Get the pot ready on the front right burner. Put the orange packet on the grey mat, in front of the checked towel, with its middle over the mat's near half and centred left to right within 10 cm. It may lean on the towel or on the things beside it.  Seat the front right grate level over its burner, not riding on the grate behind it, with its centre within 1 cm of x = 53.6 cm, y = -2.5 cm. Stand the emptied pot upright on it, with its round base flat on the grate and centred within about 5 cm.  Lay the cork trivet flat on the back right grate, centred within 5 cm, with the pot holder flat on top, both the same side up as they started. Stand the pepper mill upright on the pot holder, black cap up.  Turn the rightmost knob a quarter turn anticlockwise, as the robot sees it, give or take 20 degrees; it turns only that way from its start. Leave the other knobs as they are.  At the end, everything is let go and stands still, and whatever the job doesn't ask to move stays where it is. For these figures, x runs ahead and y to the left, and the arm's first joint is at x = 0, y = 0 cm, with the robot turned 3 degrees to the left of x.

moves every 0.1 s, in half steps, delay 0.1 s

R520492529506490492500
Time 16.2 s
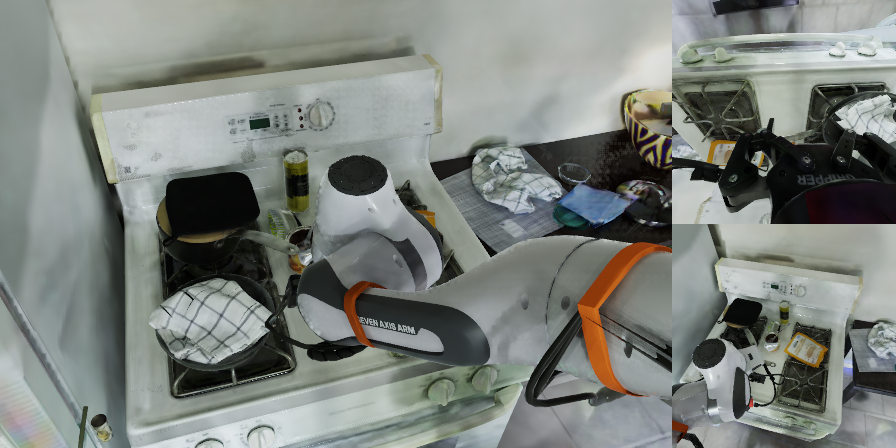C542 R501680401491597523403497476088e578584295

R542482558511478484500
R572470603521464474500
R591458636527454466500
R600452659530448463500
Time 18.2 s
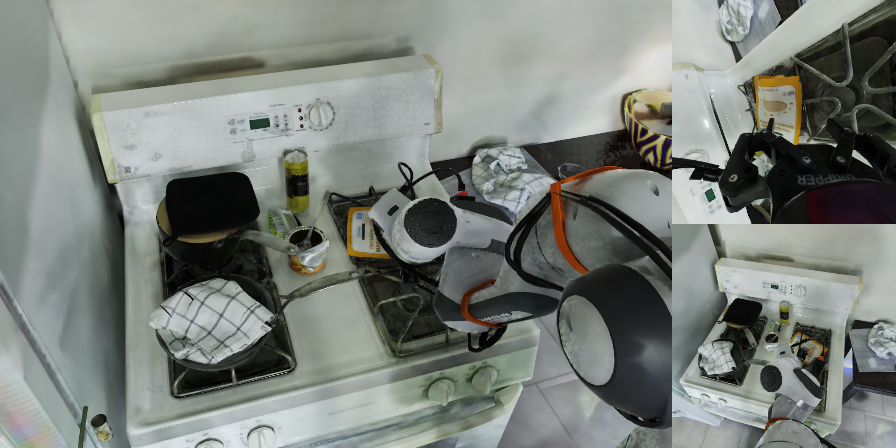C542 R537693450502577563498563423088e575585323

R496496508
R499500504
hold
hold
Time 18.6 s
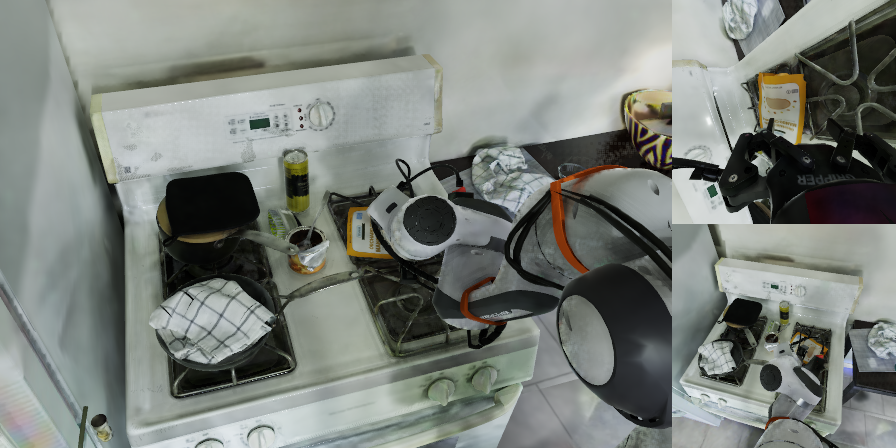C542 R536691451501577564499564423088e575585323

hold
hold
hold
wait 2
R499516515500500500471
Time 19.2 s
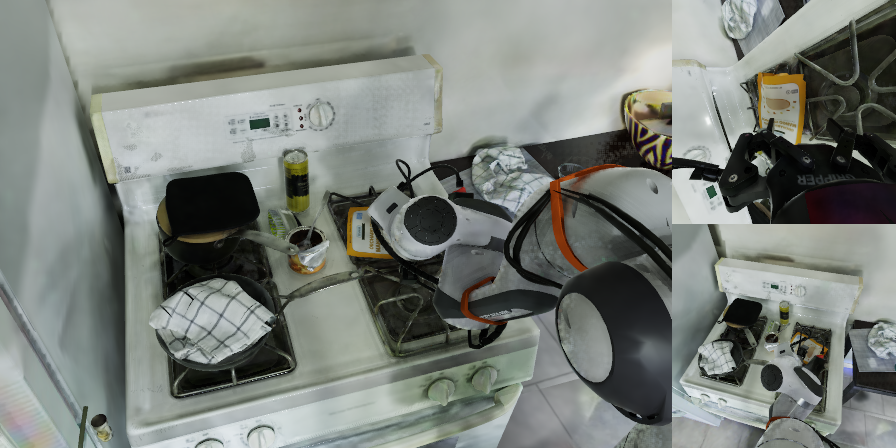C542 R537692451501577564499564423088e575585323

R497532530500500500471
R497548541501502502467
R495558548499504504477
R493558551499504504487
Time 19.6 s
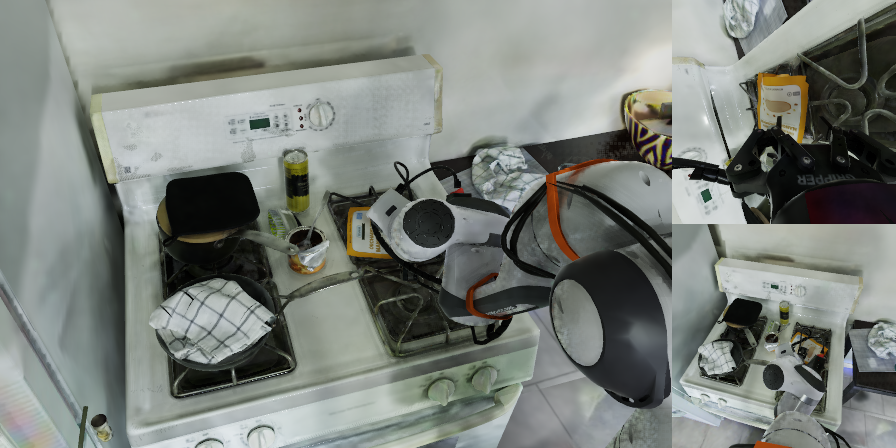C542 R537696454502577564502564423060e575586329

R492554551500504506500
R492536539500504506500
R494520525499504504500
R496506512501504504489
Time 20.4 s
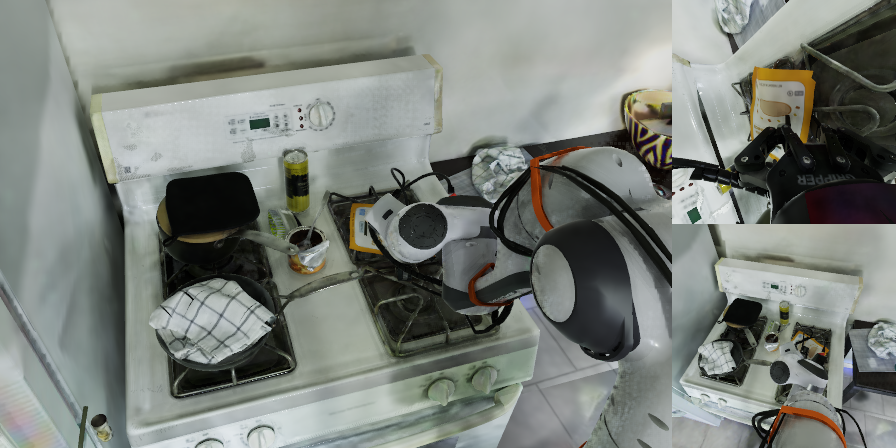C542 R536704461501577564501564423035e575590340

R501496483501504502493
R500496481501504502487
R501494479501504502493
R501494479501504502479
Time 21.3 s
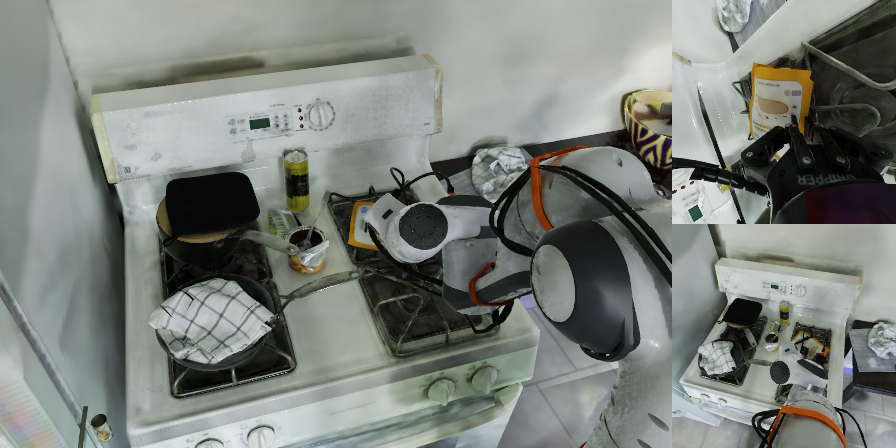C542 R536704461500577564501564423019e575590340

R502494480
R501496485
R501496491
R503498497
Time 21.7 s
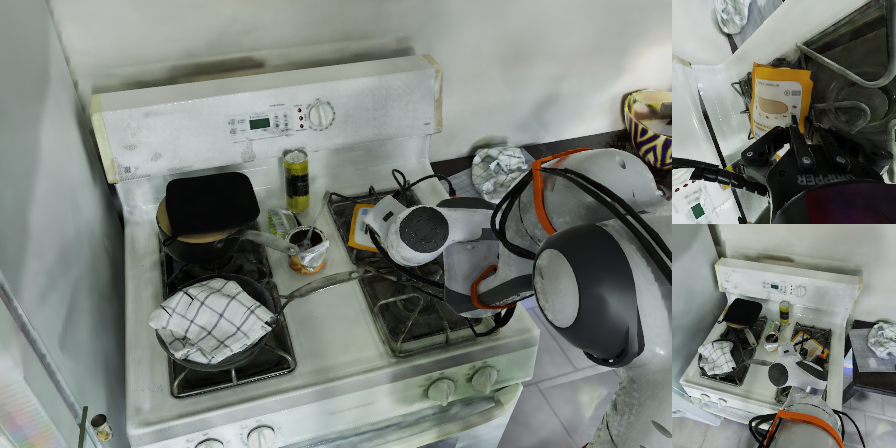C542 R536703458500577564499564423018e575589338

hold
R503500503
R502500506
R501500504
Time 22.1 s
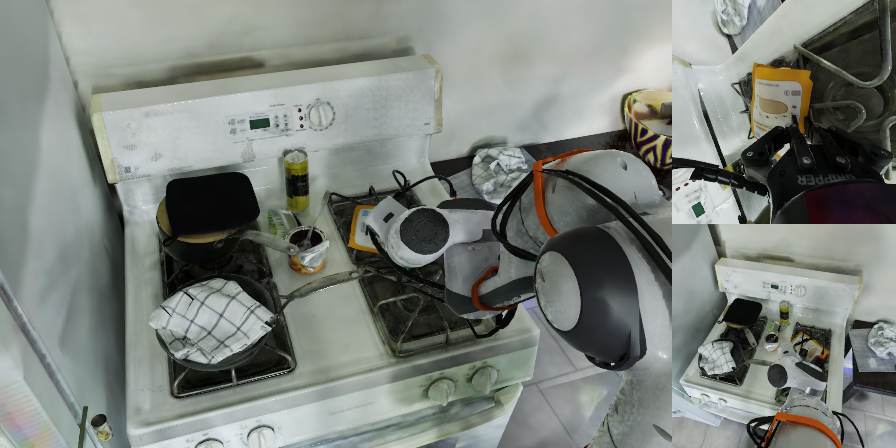C542 R536703457500577564499564423017e575588337

R501500504
R501500504
R499500504
R499500504
R499500504
R504470505502506499490
R509440508504512499490
R528404516506520498490
R547380520507524496484
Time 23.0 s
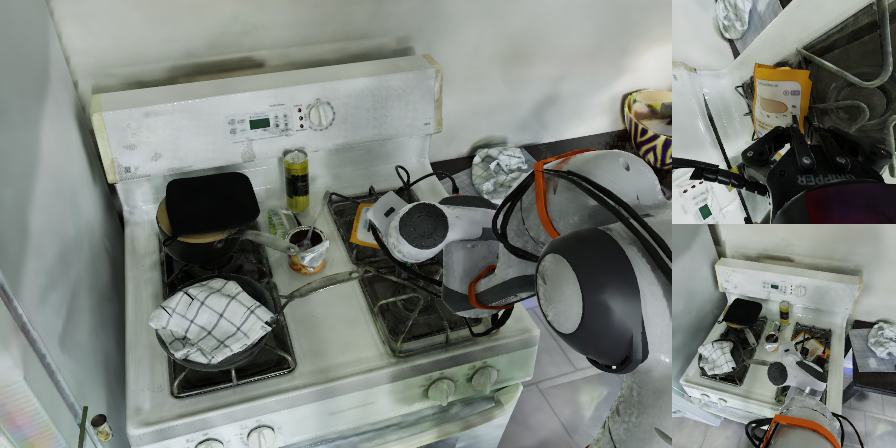C542 R537699459502576564495564424016e575588335

R588402536505524496485
R622434552503522495485
R649472569499520496490
R660494584497520499490
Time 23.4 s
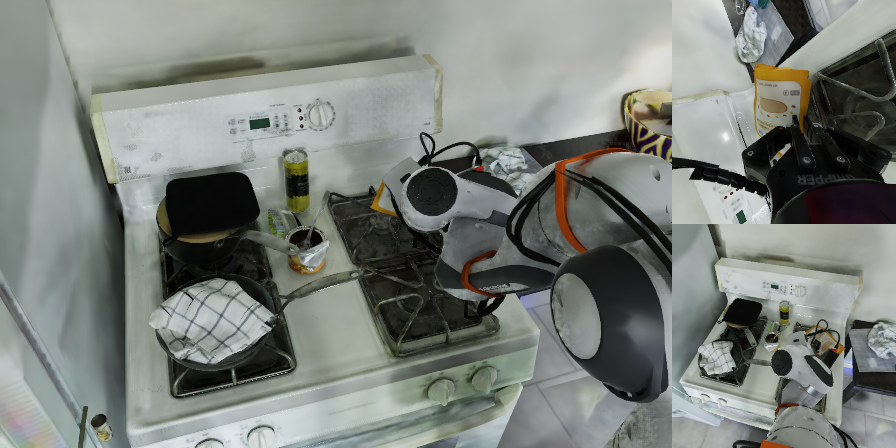C542 R550685465512574566486567428015e576586329

R658504596497518499490
R649510602498516501490
R643512609498514501490
R642512613499514503490
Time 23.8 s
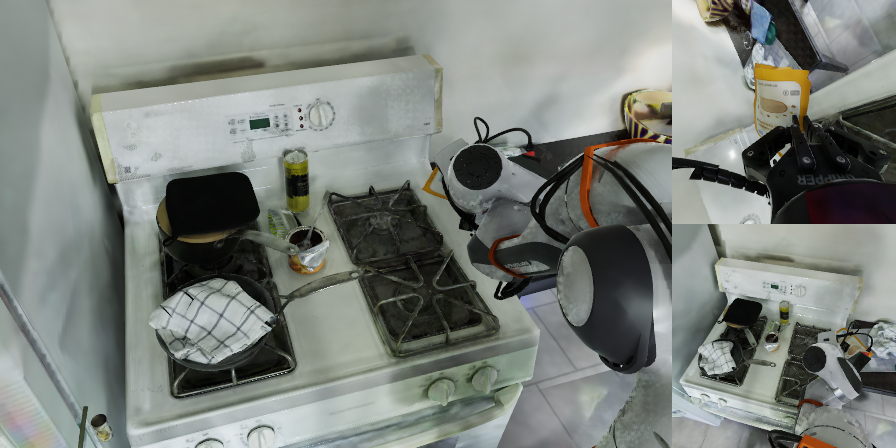C542 R576683475522574564477567430015e579587334

R643510615499514503490
R646510616501514502490
R646518618501512502490
R646528618501510502490
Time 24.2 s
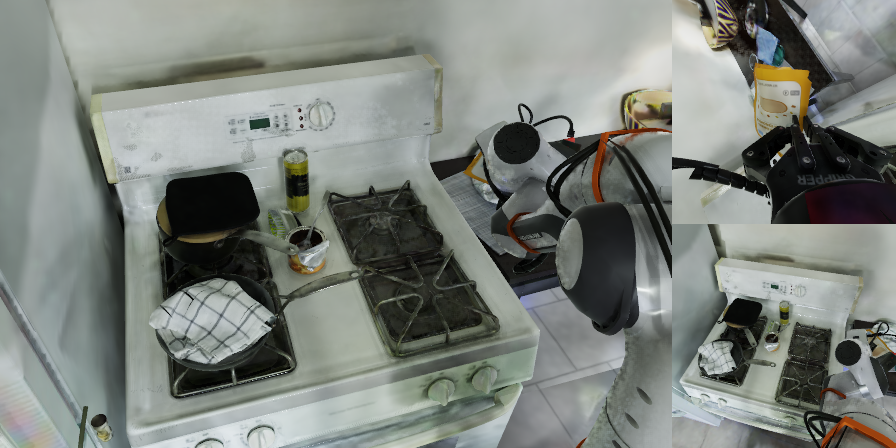C542 R599684488528574561470567432015e584592345

R638556619501502502490
R632582619
R601620610504484501490
R576648603506476500490
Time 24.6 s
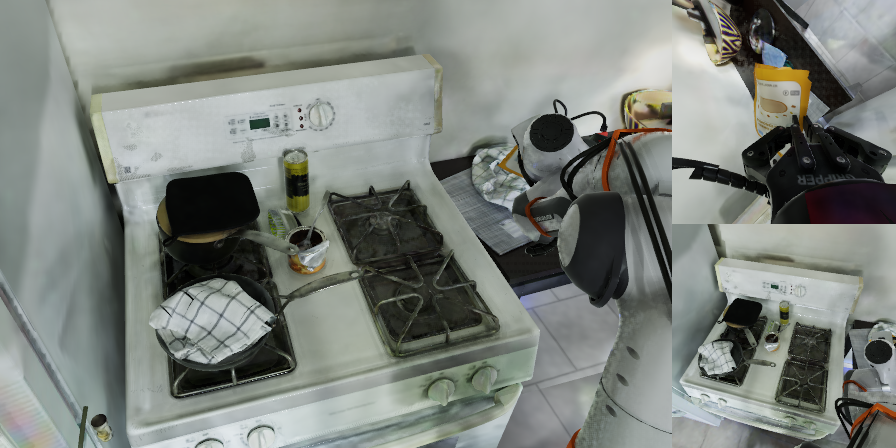C542 R620690501531575559467566433015e591601358

R549668591507468502490
R535674581509464501490
R526650572509466501490
R521622563508470499490
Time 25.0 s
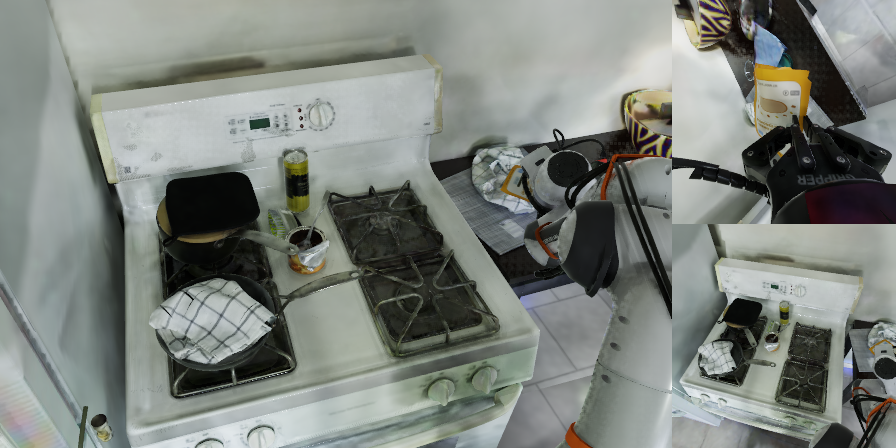C542 R627715509522575562476566429015e599617371

R515570552510480499490
R512528542511486501490
R509500533509492501490
R506490525506494500490
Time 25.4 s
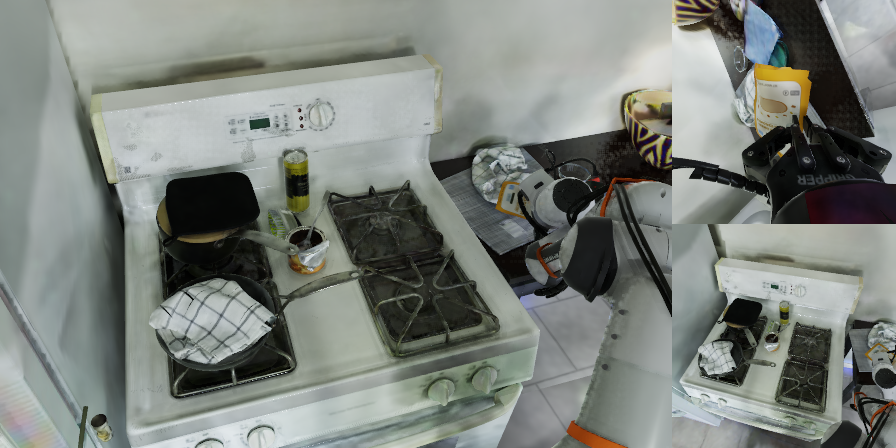C542 R629728514517574565483567428015e604629377

R508490518506496500490
R509496514504496501490
R507502508
R506506506
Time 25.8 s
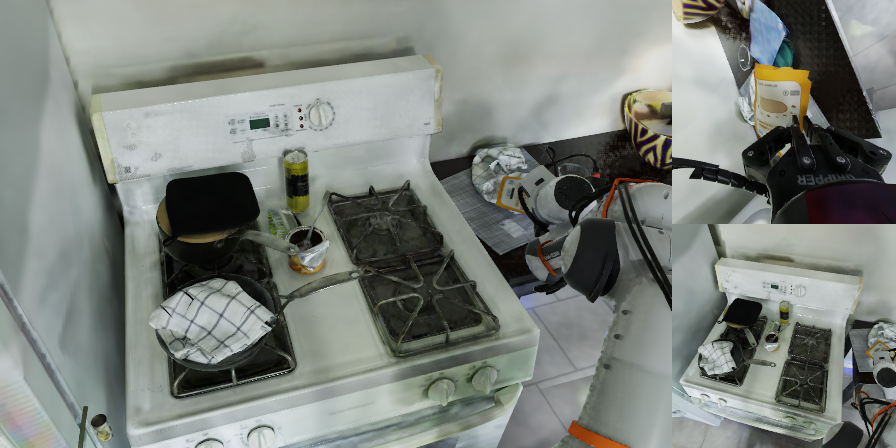C542 R629726516516573566484568429015e605630378

R501504504
R497502503
R494500502
R496498501
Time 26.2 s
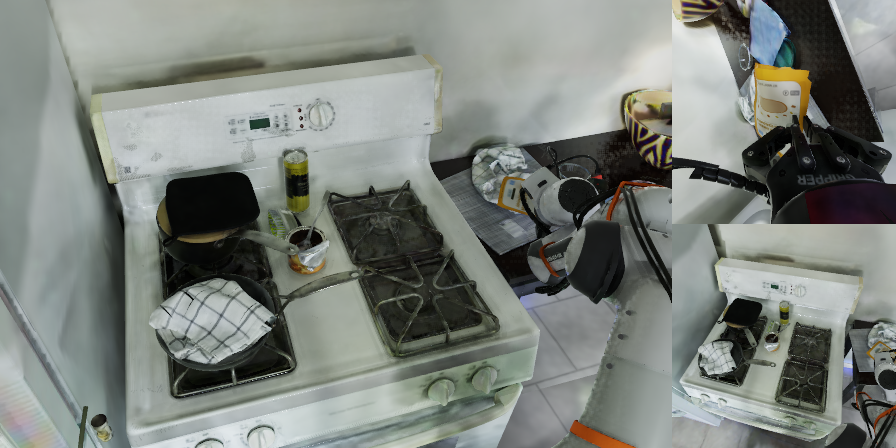C542 R630727517515572567484569429015e607631378

hold
hold
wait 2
R497526497
R494552496
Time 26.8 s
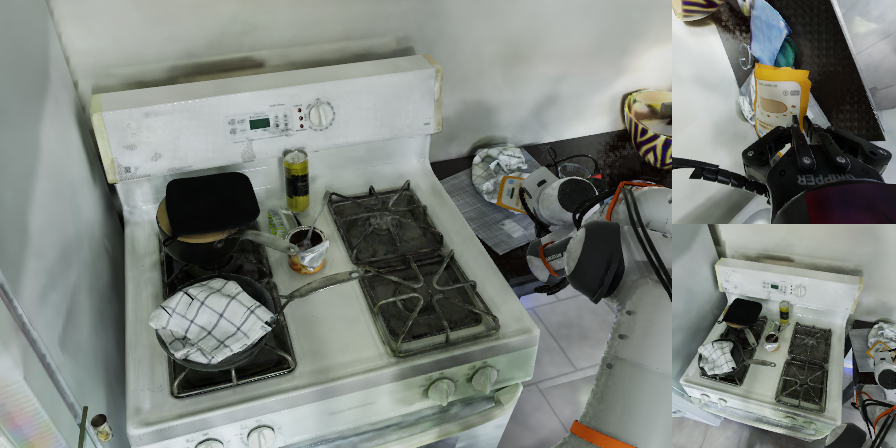C542 R630727517515572567484569429015e607632378

R494574496
R493586498
R495582504
R499574509
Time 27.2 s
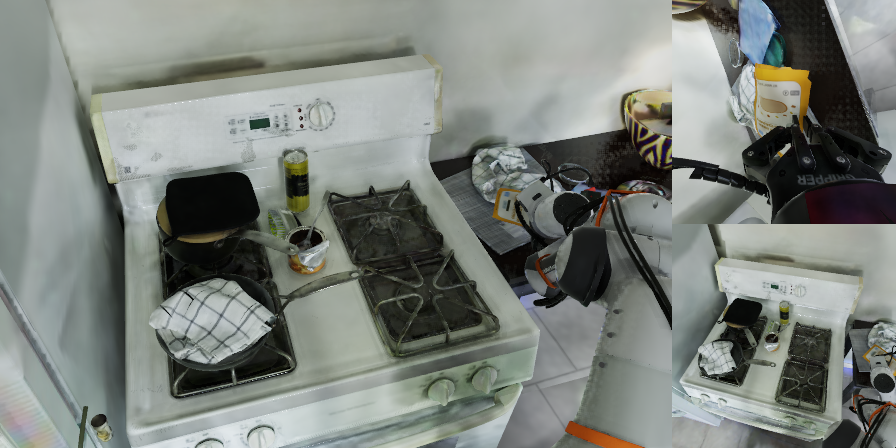C542 R629738515514573567486568428015e605636380

R502564512
R504558511504504501490
R504536511504506501490
R504518511504506501490
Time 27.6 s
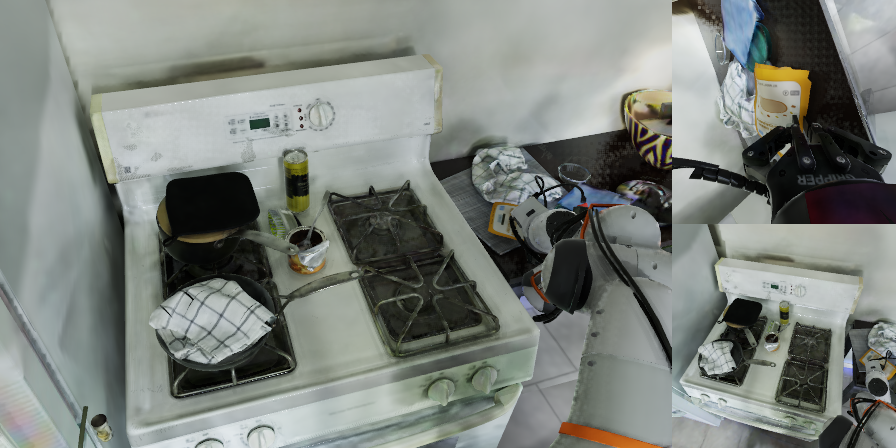C542 R628748515514573566486568428014e603644384

R504504511503506503490
R505502509503506503490
R506500506501506504526
R506500504501506504526
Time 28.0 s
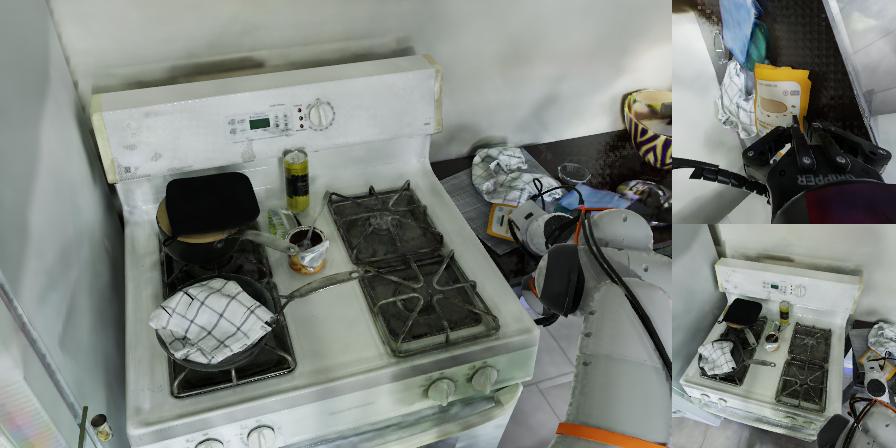C542 R628749516514573567487569429014e603646384

R505500503501506502525
R504502501501504502516
R502504499500502500506
R500504500
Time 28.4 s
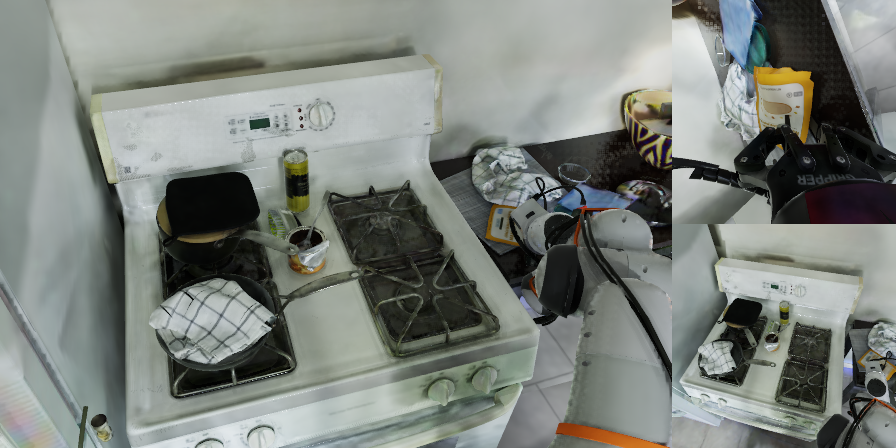C542 R629749516515572568484569430040e602646385

hold
hold
hold
hold
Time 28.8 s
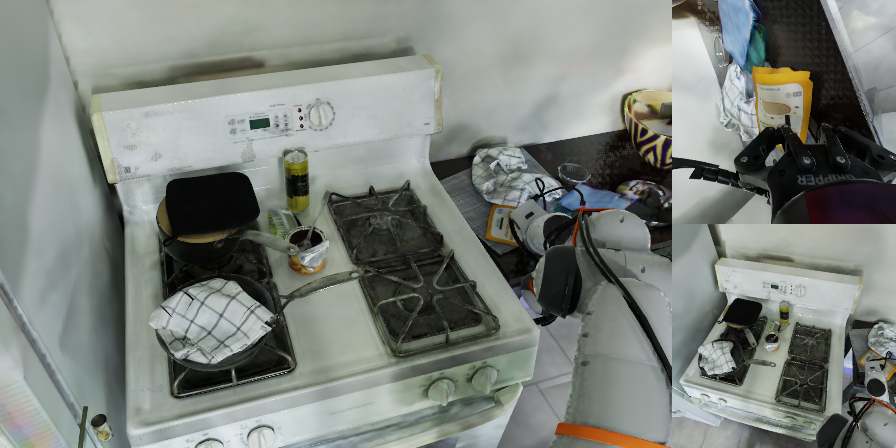C542 R629750516515572568484569430040e602647385

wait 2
R495478478
R491458459
R482424439497506503500
R474396420494514508500
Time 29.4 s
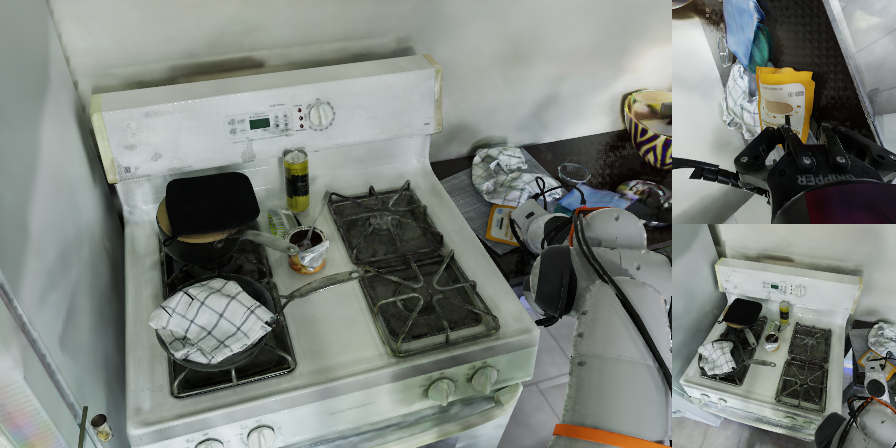C542 R628747516515571569485571431040e600644384

R465356419490528516500
R456332418489540523500
R449322414483548526500
R438322409480550530500
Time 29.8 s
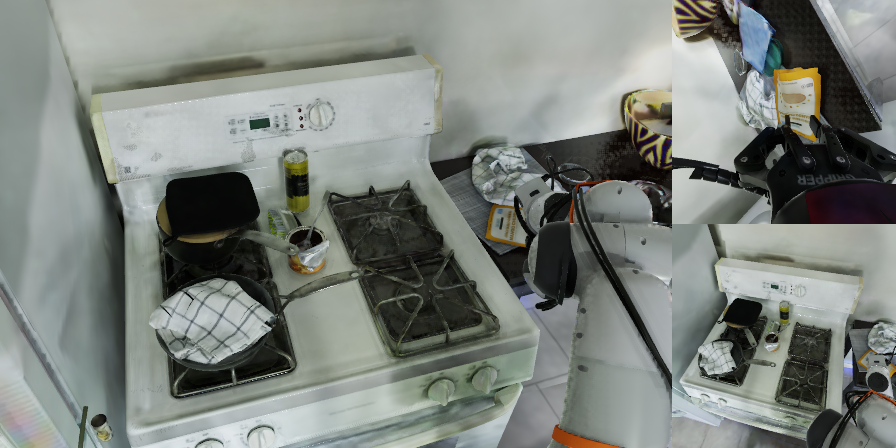C542 R626727513519571568470570435040e595628379

R421338389476550531500
R414352372473550532500
R405384346471548533500
R397408328468546531500
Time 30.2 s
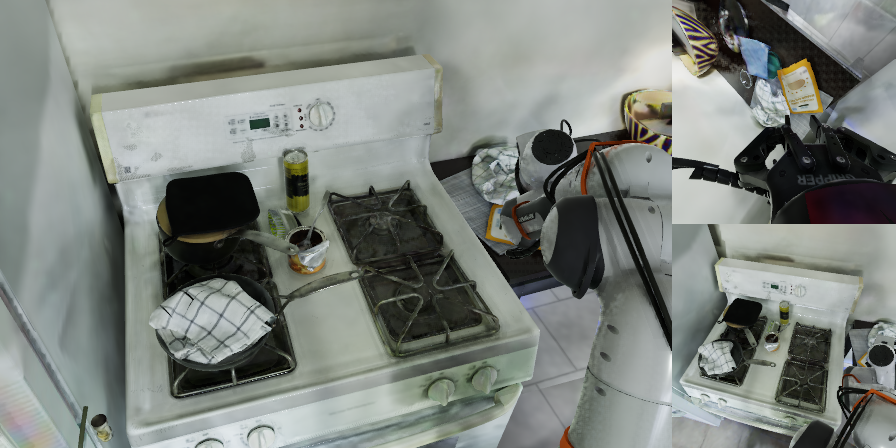C542 R616701505524579556443558443040e589607365

R391440310467540528500
R386464302466536526500
R386482295468532523500
R388492293467530521500
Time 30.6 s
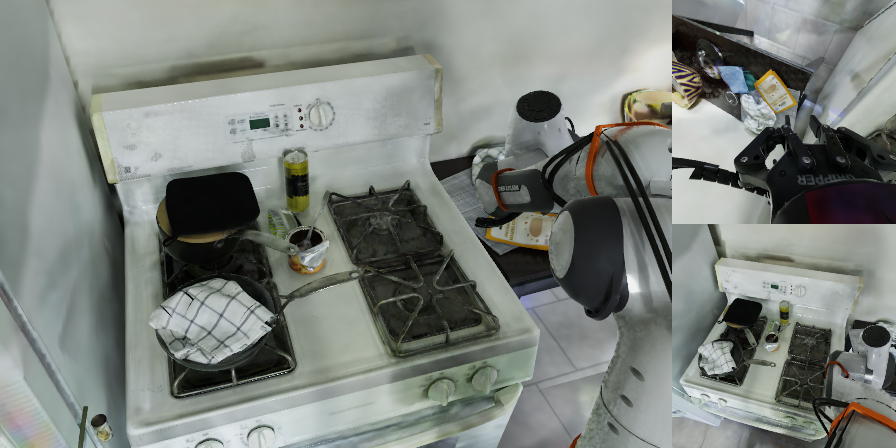C542 R601690485521589540422540451040e584594349

R392494293469530521494
R394494293469528521494
R395492295471528520494
R397492296470526518500
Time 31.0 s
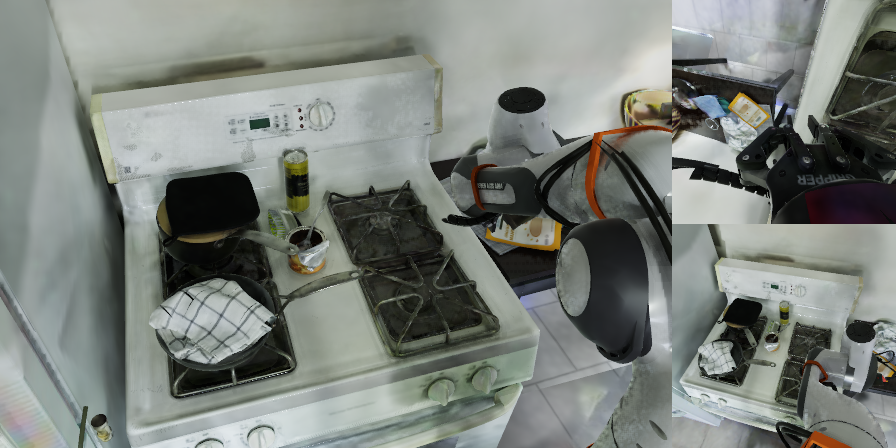C542 R584689461514596524411522461033e579587334

R398492298470526518500
R400492299470526518500
R401508307473524515500
R402522316477522514500
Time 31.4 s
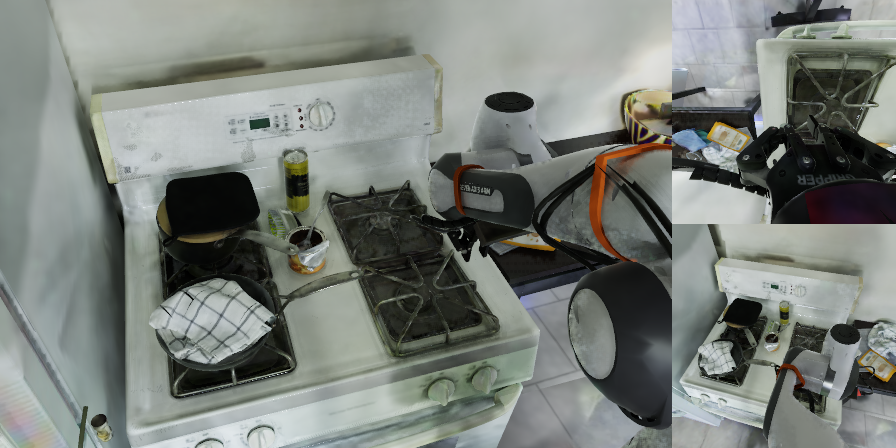C542 R567687438504600509404506473032e576584319

R420546352484514508500
R438562381490506501500
R469550420492502496500
R489534447
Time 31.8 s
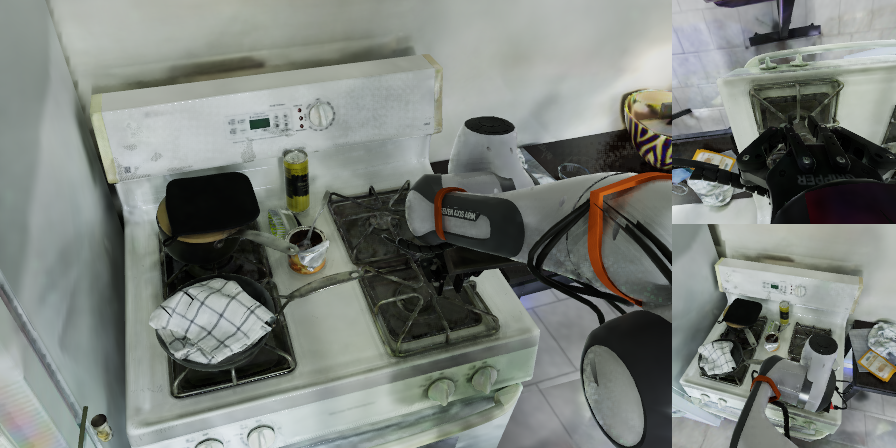C542 R553692420498600501402498481032e575583310

R501518466
R506510473
R506508475
R506508473
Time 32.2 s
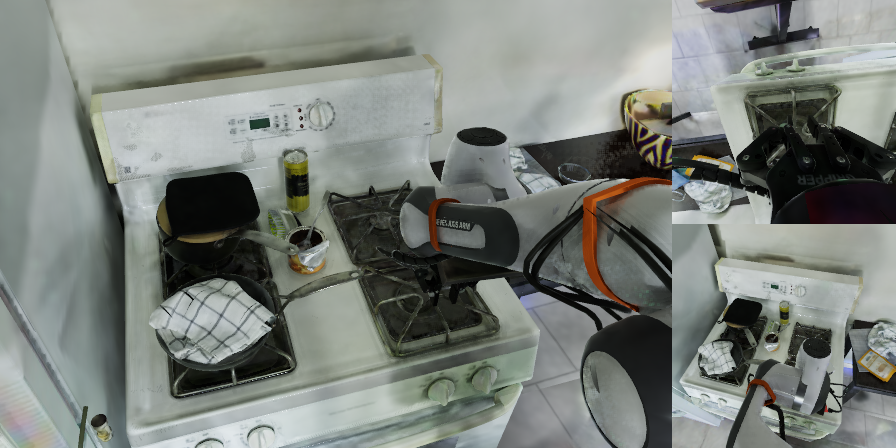C542 R552694418499600500402499482032e575583309

R505506477
R505502482
R505500490
R505498496
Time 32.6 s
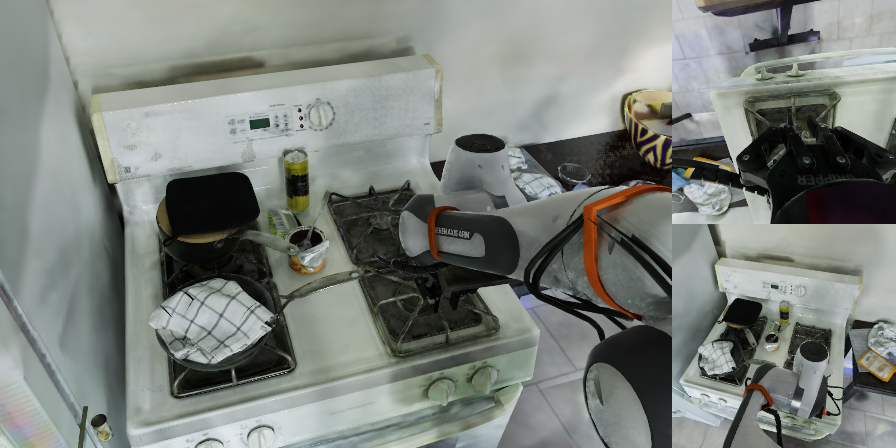C542 R552695415500600499402499481032e575583307

R505500503
R504500505
R501502504
R499502504
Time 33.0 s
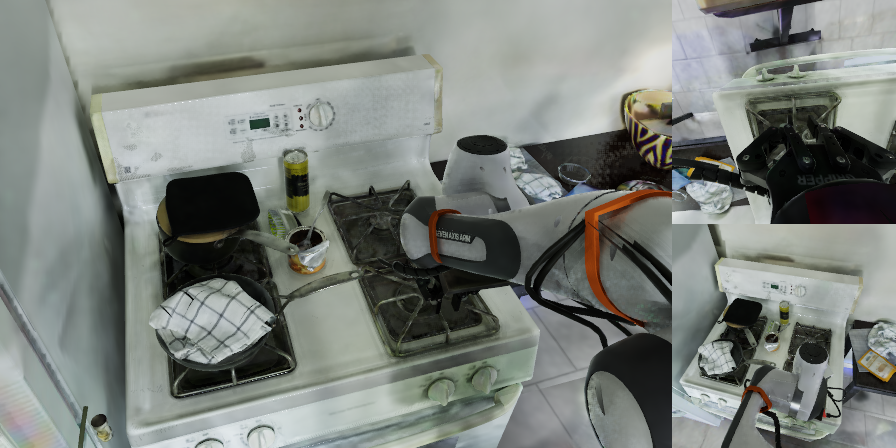C542 R553695414500600500402500482032e575583306

R499502504
R499502504
R499502504
R499502504
R499502504
R501518504
R504534505
R505546503
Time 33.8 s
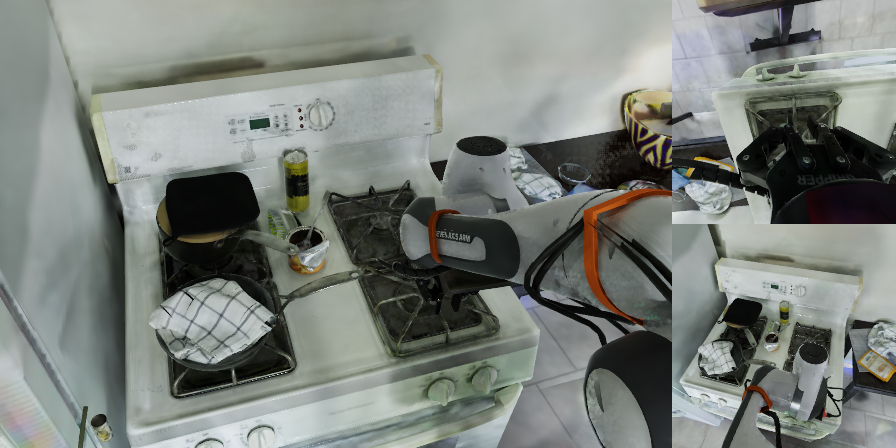C542 R553696415500600500402500481032e575583307

R506554500
R506552498
R505550496
R503532497
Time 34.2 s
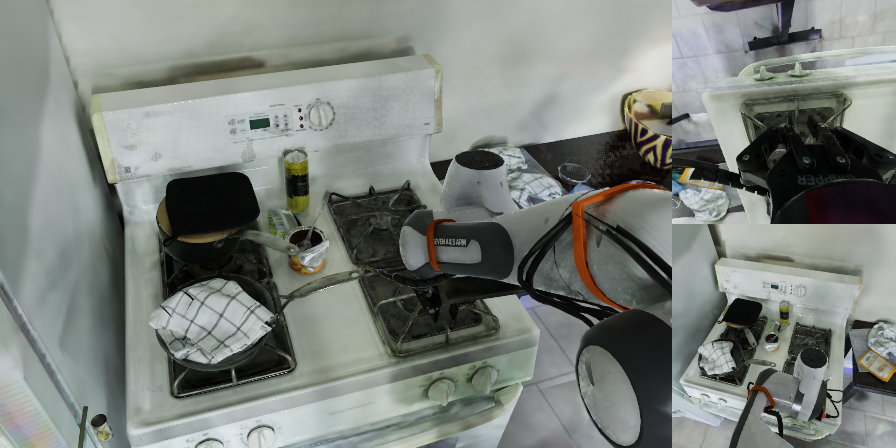C542 R553703415499600499402499481032e575583311

R503518497
R503506497502500499468
R505500496502500499468
R505500496502500499471
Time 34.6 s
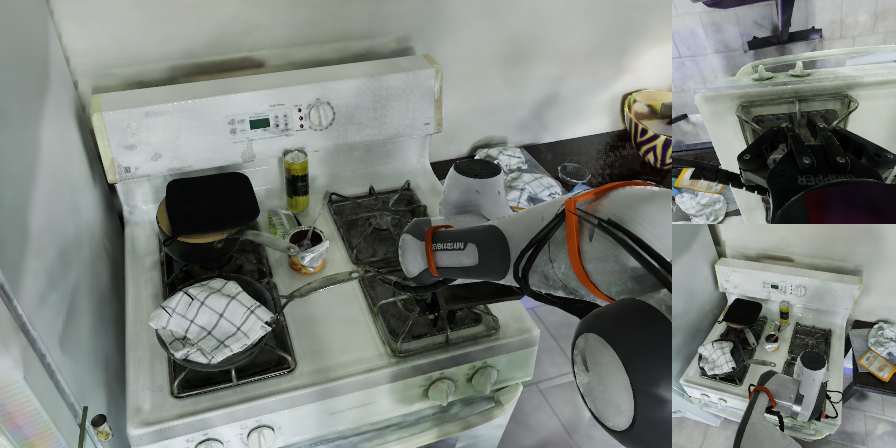C542 R553706415499600499402499481024e575583314

R504500494501500497481
R504498494501500497491
R504498494499500498493
R503498495500500500493
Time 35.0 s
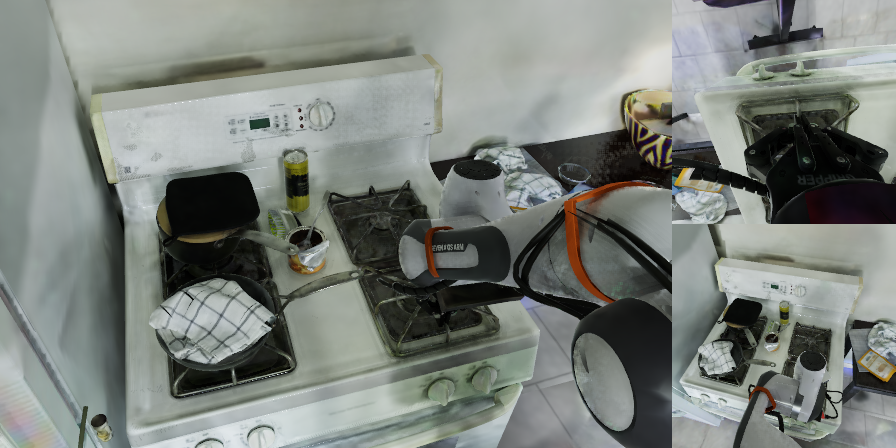C542 R553706416499600500402499481007e575583314

R503498495500500500493
R503498495
R503498495
R503498495
hold
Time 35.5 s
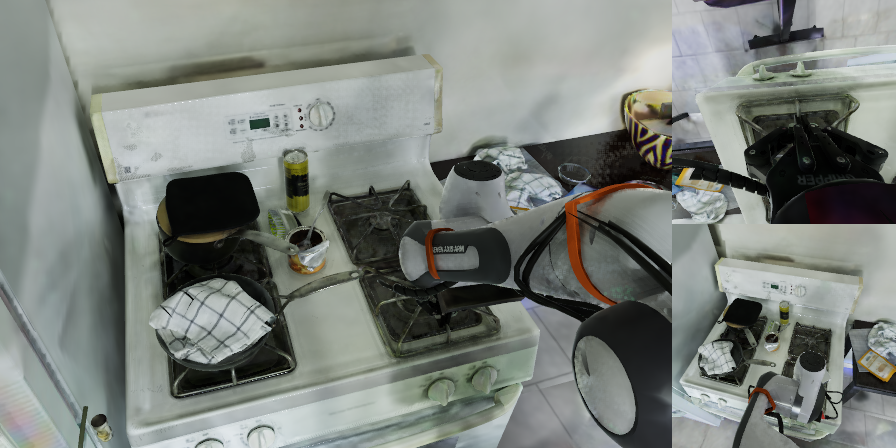C542 R553706415500600500402500480007e575583313

hold
R500490500
R500482500
R498476507
R495470516
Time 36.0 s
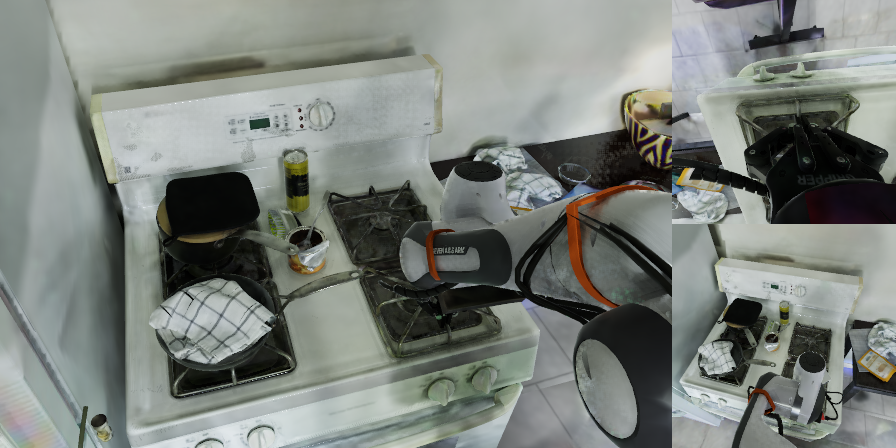C542 R554706415500600500402500480007e575583312

R492472528
R488474540
R486478547
R485486549
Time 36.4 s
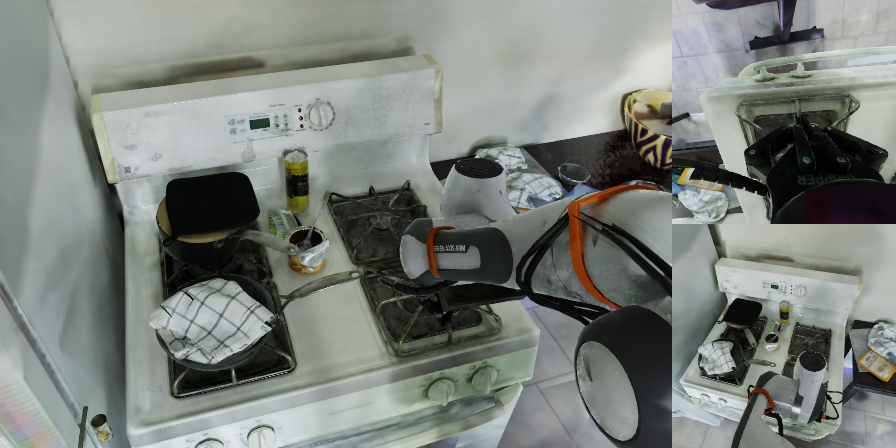C542 R553705415500600500402500480007e575583312

R485492545
R487496538
R490500533
R490502528
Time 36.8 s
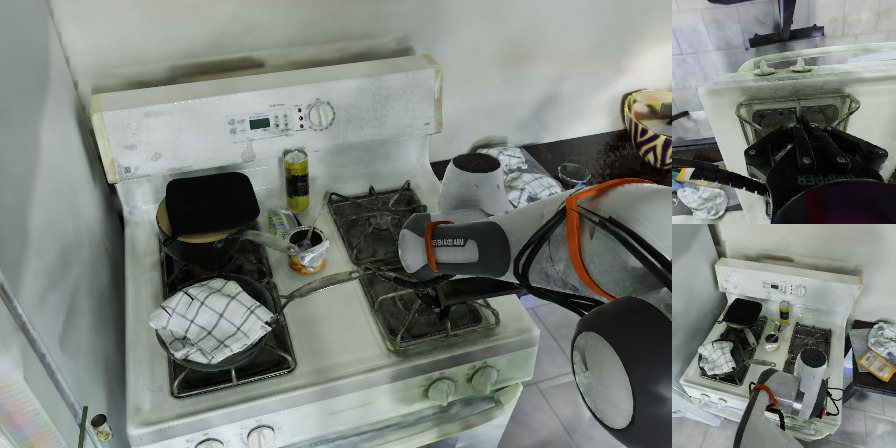C542 R553705418500600500402500480007e575584314

R490506527
R490510528
R490514528
R490516528
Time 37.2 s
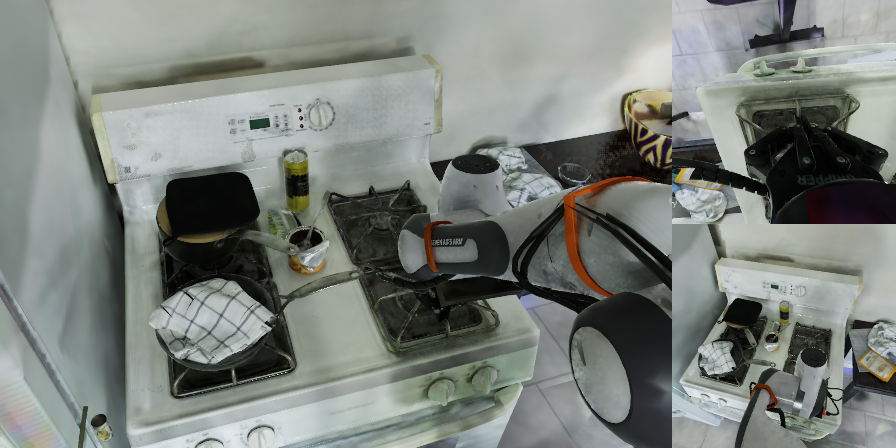C542 R553706418500600499402500480007e575584315

R488512529
R490508528
R490504527
R490504527
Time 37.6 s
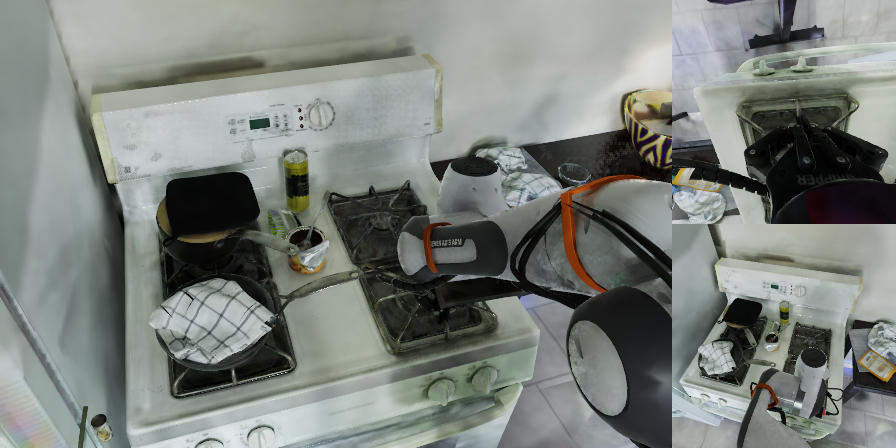C542 R553707418500600499402500480007e575584317

R490504527
R490504527
R491502524
R492502520
R494500513
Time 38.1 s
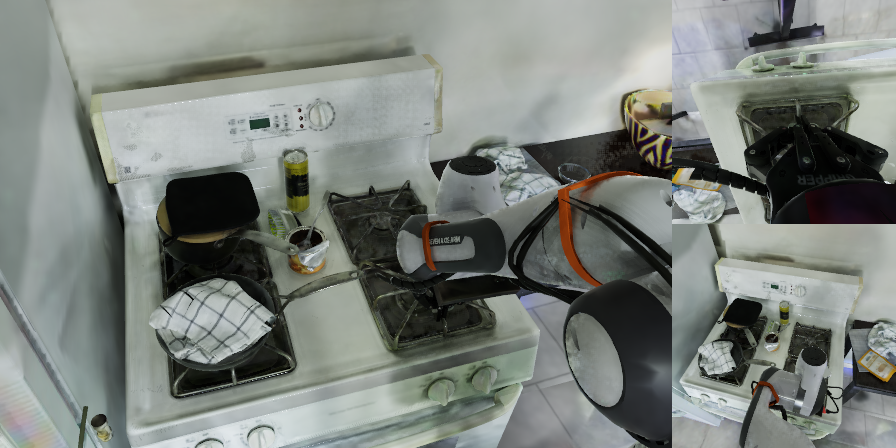C542 R552708420500600500402499480007e574584319

R496498506
R498496501
R499494496
R499494496
